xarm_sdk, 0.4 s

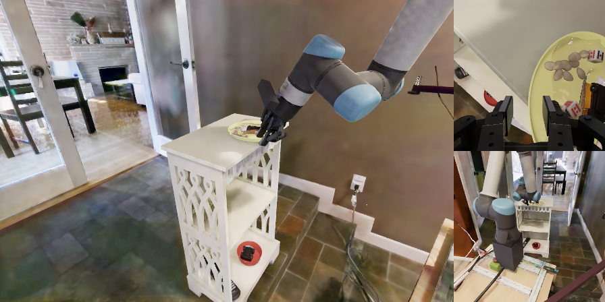R 565 101 29, 53 7 -84, 75 -49 44, 29. Camera 148 585 278, 70 -57 -42, -64 -76 -4
arm.set_servo_cartesian([565.0, 101.2, 29.3, 152.5, -18.1, 66.2])
arm.set_gripper_position(295)

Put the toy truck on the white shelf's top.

arm.set_servo_cartesian([543.7, 91.5, 80.9, 153.2, -23.8, 65.2])
arm.set_gripper_position(397)
